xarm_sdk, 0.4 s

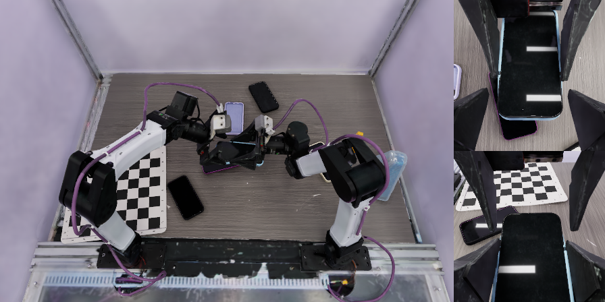R 294 -6 146, 1 100 3, 100 -1 -1, 75. L 295 26 155, 1 -84 -54, -100 -1 0, 90. Camera -175 -8 956, 50 3 -87, 1 -100 -2
right.set_servo_cartesian([294.0, -5.6, 145.9, -18.1, -88.1, -72.7])
right.set_gripper_position(711)
left.set_servo_cartesian([295.5, 26.3, 155.3, -179.8, -57.4, -89.8])
left.set_gripper_position(850)

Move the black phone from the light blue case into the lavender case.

right.set_servo_cartesian([292.9, -5.5, 143.5, -36.1, -87.9, -53.9])
right.set_gripper_position(329)
left.set_servo_cartesian([292.4, 28.2, 151.6, -181.6, -54.7, -88.8])
left.set_gripper_position(845)
